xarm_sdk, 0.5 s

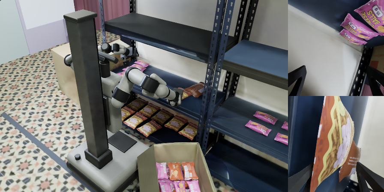R 349 -308 615, 79 33 -52, 48 19 86, 57. L 393 148 755, 77 1 -64, -32 87 -37, 89. Camera -892 -1052 1592, 63 53 -56, 65 -76 0
right.set_servo_cartesian([349.3, -307.6, 615.3, 121.1, -0.5, 112.6])
right.set_gripper_position(538)
left.set_servo_cartesian([393.0, 148.3, 754.7, -150.1, 42.3, -138.5])
left.set_gripper_position(842)

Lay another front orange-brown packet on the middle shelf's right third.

right.set_servo_cartesian([350.6, -307.4, 618.5, 120.2, -0.3, 112.6])
right.set_gripper_position(589)
